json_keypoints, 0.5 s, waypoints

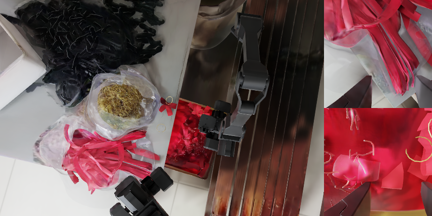R 18 -40 -172, 28 -3 -96, -4 -100 2, 37. L 228 216 189, 32 -24 -92, -59 -81 1, 31. Camera 182 84 1322, 2 -10 -99, -97 -23 0
{"right": {"points": [-15.6, -36.3, -56.9, 18.9, -11.6, -172.6, 16.5, -68.2, -171.5]}, "left": {"points": [189.5, 243.9, 298.8, 212.8, 194.9, 188.7, 242.6, 236.2, 188.5]}}

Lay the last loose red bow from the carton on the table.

{"right": {"points": [-17.6, -36.9, -66.9, 17.1, -12.4, -182.5, 14.5, -68.3, -181.6]}, "left": {"points": [189.7, 242.7, 298.2, 212.9, 194.2, 187.9, 242.8, 235.7, 187.8]}}
